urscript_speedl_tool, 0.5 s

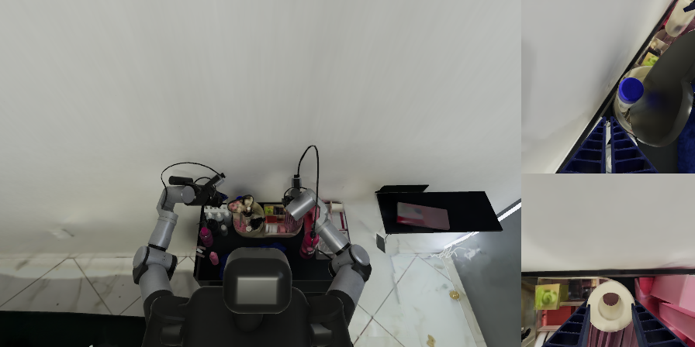R 170 1242 676, -1 83 56, 100 0 2, 44. L -146 1216 684, 62 69 39, 58 -5 -82, 7. Camera 1412, 1 83 56, 100 -1 0

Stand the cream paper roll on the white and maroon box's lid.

speedl(in_tool([0.023, -0.001, -0.033, 0.00, 0.00, 0.00]), a=5) # right
rq_move(163) # right
speedl(in_tool([0.004, 0.000, -0.002, 0.00, 0.00, 0.00]), a=5) # left
rq_move(255) # left
